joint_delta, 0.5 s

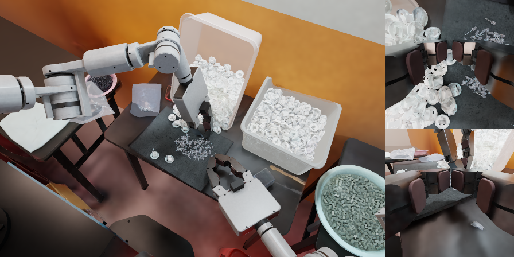R joints -17 61 -63 -87 96 -59 -15, 479 -116 64, 54 81 -23, 83 -56 -2, 12. L joints -145 -106 147 -59 -45 86 23, 587 -34 27, 5 -31 -95, -99 -12 -1, 19. Camera 75 -252 932, 47 26 -85, 49 -87 0

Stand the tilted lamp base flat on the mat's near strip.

R500500500500500500500499 L486505492484490518492499
